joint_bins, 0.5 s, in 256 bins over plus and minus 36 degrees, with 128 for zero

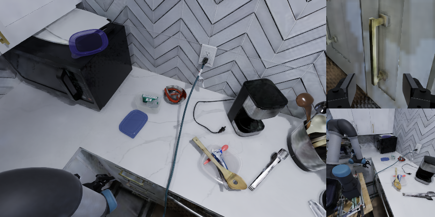R joints -120 -53 138 -177 -135 -24, 233 318 -47, 62 -34 -71, 75 0 66, 49. Camera 157 12 827, 53 24 -81, 41 -91 0

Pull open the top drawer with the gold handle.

121 152 128 94 124 116 138
